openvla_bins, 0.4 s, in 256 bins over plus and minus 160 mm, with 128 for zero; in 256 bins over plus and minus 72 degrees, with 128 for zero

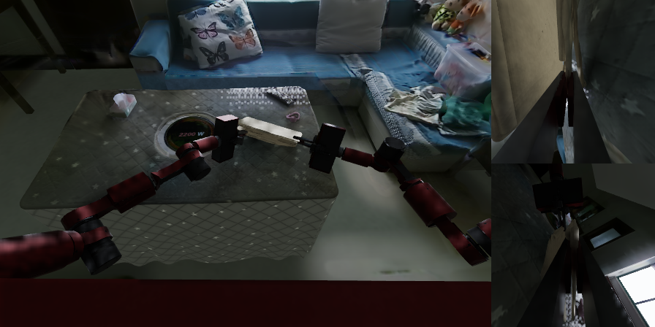R 183 -87 842, -92 -31 25, 21 -91 -37, 4. L -9 -120 922, 61 -29 74, -16 87 47, 3. Base. Head 0 52. Camera 722, 0 -62 -78

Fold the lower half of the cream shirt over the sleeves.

129 133 140 127 128 128 0 129 133 139 128 128 128 0 128 128 128 128 128
